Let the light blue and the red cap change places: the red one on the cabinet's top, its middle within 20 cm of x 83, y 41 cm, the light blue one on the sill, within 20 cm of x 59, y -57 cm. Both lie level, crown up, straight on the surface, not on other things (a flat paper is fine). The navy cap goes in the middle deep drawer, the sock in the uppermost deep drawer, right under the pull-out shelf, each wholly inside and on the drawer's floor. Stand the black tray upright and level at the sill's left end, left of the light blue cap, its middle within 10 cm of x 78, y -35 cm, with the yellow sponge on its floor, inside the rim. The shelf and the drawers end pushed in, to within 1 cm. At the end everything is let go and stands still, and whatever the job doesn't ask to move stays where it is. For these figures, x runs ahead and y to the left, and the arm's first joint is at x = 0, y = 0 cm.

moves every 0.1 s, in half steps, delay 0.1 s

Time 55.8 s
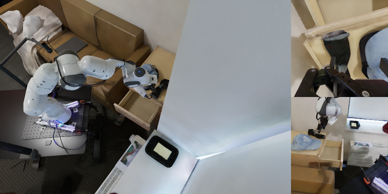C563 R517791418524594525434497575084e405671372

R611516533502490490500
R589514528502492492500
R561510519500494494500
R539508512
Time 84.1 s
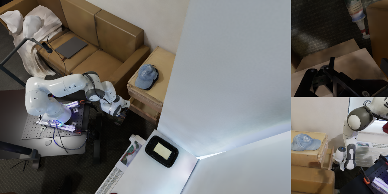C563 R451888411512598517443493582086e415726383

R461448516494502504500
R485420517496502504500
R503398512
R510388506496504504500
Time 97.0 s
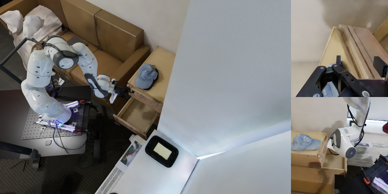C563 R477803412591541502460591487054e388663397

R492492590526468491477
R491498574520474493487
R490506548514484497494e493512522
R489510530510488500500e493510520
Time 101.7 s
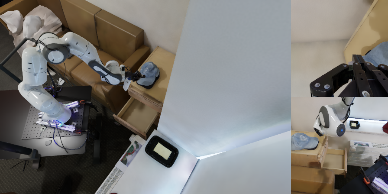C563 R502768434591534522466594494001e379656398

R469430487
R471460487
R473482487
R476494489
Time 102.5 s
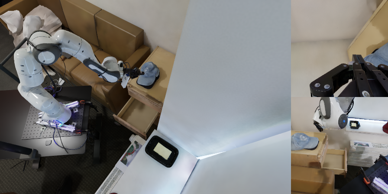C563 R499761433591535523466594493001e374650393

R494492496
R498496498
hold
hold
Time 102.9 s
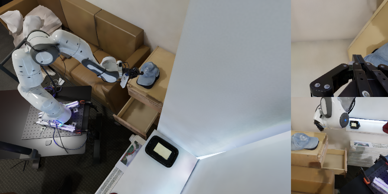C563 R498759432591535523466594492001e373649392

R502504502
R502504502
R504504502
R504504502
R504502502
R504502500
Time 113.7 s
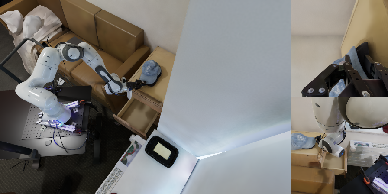C563 R504803436594516529485599496030e380693425

R518504507500500500500
R518504507
R518504505e494522510
R516502503e489522512
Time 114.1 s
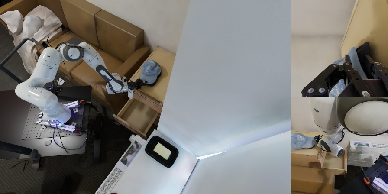C563 R507803438594516529484599496030e379696426

R512502501
R506504502
R504504500
R504502498
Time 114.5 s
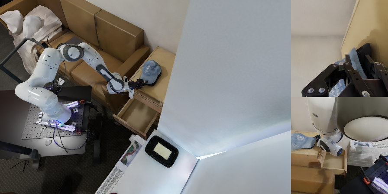C563 R508803438594516529484599496030e378697427

R504502496
R502502498
hold
hold
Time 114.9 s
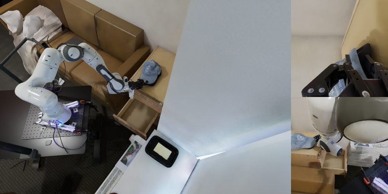C563 R508803438594516529485599496030e378698427

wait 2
R500500498498500502490
R500500498498500502490
R500500500500500502485
R500496502500498500493
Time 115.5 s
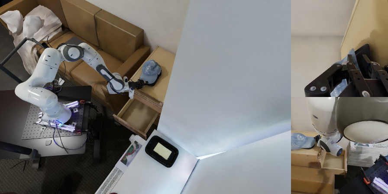C563 R508804437594517529484599495019e378698427

R502494502500498500490e485510511
R502492502500496498495e481514513
R500486504500496496494
R496486506502496494500
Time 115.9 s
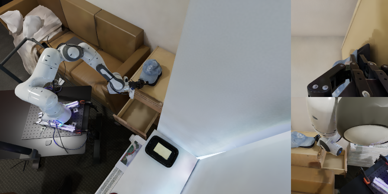C563 R509802438594516530485599495009e377699428

R498478506502496492495
R498466504505496488500e475510515
R502446506505496486495e469502517
R500430506505494484500
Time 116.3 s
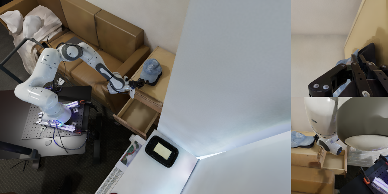C563 R510799439594513531488599496005e375699429

R500414508505496486500
R500400506505498488500
R500386504504500492500
R498374502504500494497e460426496
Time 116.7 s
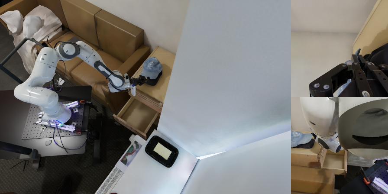C563 R512788442594507533494600497003e371698431

R492374496e458416492
R488380493
R480394489
R479406485504502506498
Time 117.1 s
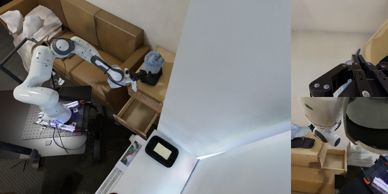C563 R514769444594503534498600497003e366690431

R477438483504502506498
R479464483504500506498e483452485
R479486485e488468489
R481498487
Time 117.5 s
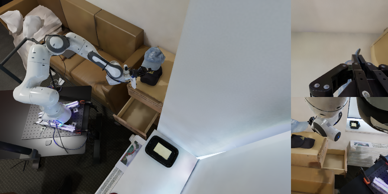C563 R514761443594503533497600498003e363684430

R482500489
R484498491
R488494491
R492490496
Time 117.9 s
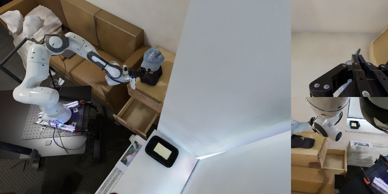C563 R512762442594505533496600498003e363684430

R494490498
R498492500
R498496502
hold
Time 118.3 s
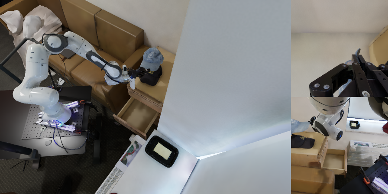C563 R511761441594505533495600499003e362681429

R500504502
R502504502
R502504502
R502504502
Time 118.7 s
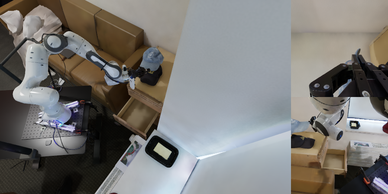C563 R511760441594505534495600499003e362681429

R502504502
R502504502
R502504500
R504502500
R504502500
R504502500
R504502500
R504502500
R504502492502504500498e504502500
R501502472506510498498e510492492
R499502440512520497498e517476481
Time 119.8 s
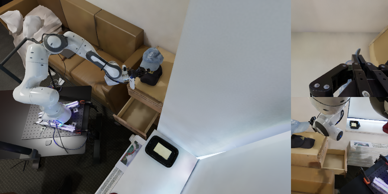C563 R511761441594505533495600499003e363681428

R493502402520532495498e526456467
R478498365526544495498e532432449
R460490336530556495498e535406430
R439480313530566495498e532386409
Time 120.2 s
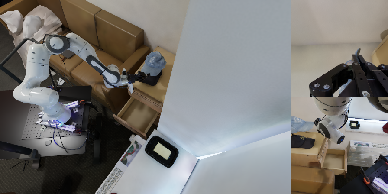C563 R511763428598499520499600508003e366679426

R413474298528574497498e527370391
R386470288524580501498e520362377
R360468287520584505498e508360364
R336464290514584509498e495364356
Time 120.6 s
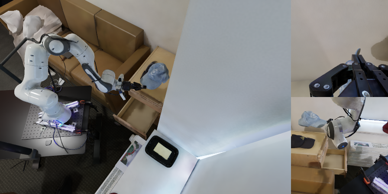C563 R500762394597495478510598519003e372666413

R315460301507584512498e481370353
R302458315503580518498e467380354
R298456330501574522498e454392360
R301456351499566524498e446406367
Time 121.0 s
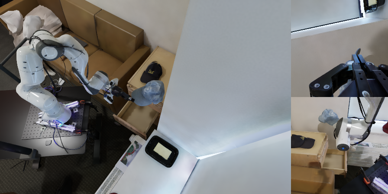C563 R479759368582498443513598516003e372653399

R314458371497558522498e443420381
R335462396497548522498e445436397
R364468420497538518498e450450418
R402474447499526514498e459464438
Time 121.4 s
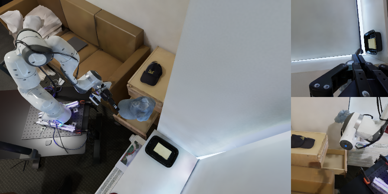C563 R454754349562503421508599510003e367643385

R437482469500516508498e470476459
R463490484502508504498
R476494493
R480498495
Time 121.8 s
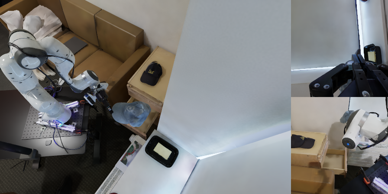C563 R447752344556504417505600508003e364640380

R482498497
R482498495
R486496497
R490496498
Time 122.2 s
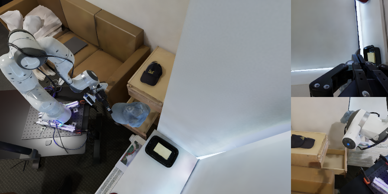C563 R445752344555505416504600508003e363640379

R494496500
hold
hold
hold
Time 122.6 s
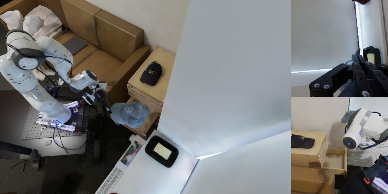C563 R444751344554506416504599509003e362639378

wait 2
R501510474498502500498
R498518448498506498498
R499530400496510496498
R500542366496512492498
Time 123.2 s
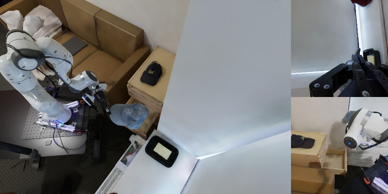C563 R443752339551505414504600508003e364640377

R503556340496514490498
R504566330498514490498
R506570328498514490498
R510570328498514490498
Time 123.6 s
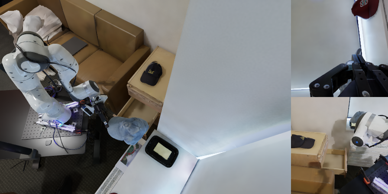C563 R440756317544502410508599506003e371643377

R516570329496514490498
R522572329496514490498
R532574327496512490498
R542578326496512490498
